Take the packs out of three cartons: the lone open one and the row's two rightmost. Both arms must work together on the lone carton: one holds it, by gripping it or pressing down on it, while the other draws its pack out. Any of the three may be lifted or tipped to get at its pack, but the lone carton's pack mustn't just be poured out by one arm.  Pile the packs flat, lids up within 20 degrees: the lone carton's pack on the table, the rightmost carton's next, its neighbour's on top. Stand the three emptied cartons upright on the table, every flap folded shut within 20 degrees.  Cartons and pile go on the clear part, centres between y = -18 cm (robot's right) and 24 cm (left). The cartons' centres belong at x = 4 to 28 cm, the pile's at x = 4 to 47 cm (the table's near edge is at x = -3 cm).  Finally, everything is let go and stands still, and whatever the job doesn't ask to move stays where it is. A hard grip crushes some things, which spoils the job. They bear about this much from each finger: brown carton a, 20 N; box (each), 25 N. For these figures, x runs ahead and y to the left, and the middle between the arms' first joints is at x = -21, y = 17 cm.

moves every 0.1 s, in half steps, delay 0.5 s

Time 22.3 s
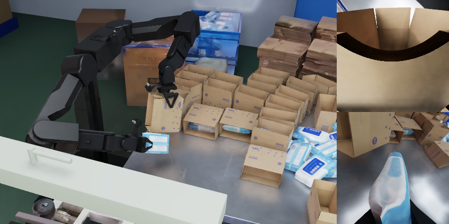C534 R484773589566550556572479434029e388718535 L495754640501597475469524592088e524678715

R589530506538524540490 L443516520470478517500
R588534509538522542490 L447518523472472516500
R588538513538522540490 L447520523474468516500
R588536515538522540490 L449518523474468516500
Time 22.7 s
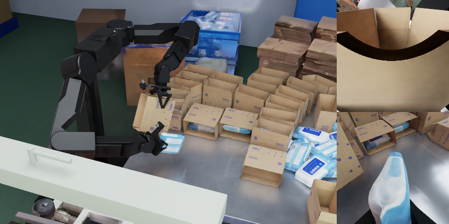C534 R502778596559551563560524424029e403734540 L485758641491587452456540580088e525697729

R584536517538520542490 L448518521472468516500
R588534515540522541490 L452518521474466516500
R588534515540522541490e577538560 L449524523474466518500
R588534515540522541490 L452522519474466516500
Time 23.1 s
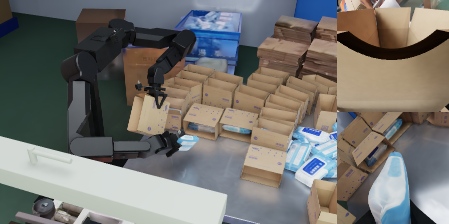C534 R518781601555548569537560429029e419744547 L479762642500574433437552557088e521716739

R589528513542524540490 L449530524478466521500
R577532507533520533490 L454528521477466519500
R564538501525518527490 L455530518476464517500
R537554491516514520490 L459532515478464516500
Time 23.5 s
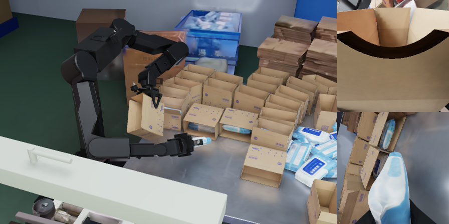C534 R531785608550543575511583445029e432750555 L475764643515558420425559529088e512735745

R519560487508508510490 L458540513479464518500
R507564483503506508490 L466538512478464514500
R502566482502506506490 L464542511478464514500
R500546487 L479530507490478508500
